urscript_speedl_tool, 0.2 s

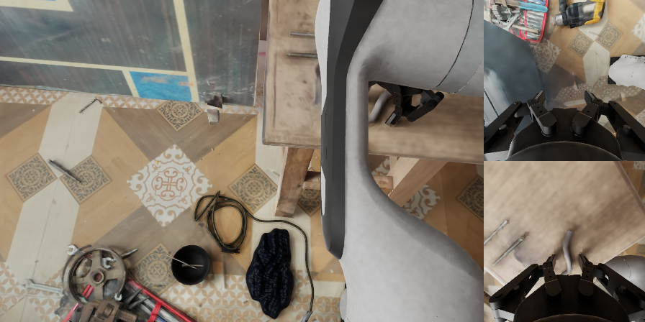R 216 522 324, 1 100 1, 72 0 -70, 50. L -129 731 -424, -4 100 -1, 96 3 -27, 85. Camera 1057, 0 92 40, 100 0 0

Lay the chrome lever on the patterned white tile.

speedl(in_tool([-0.006, 0.007, 0.002, 0.01, 0.04, 0.01]), a=5) # right
rq_move(117) # right
speedl(in_tool([0.000, 0.000, 0.000, 0.00, 0.00, 0.00]), a=5) # left
rq_move(0) # left
